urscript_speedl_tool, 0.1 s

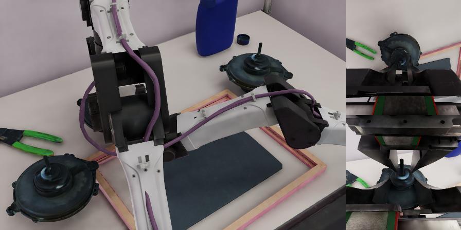R -136 614 701, -31 3 95, 95 0 31, 72. L -136 569 717, -11 91 41, 97 0 26, 32. Camera 705, 0 68 73, 100 0 0

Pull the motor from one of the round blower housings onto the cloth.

speedl(in_tool([0.000, 0.000, 0.000, 0.00, 0.00, 0.00]), a=5) # right
rq_move(89) # right
speedl(in_tool([0.000, 0.000, 0.000, 0.00, 0.00, 0.00]), a=5) # left
rq_move(166) # left
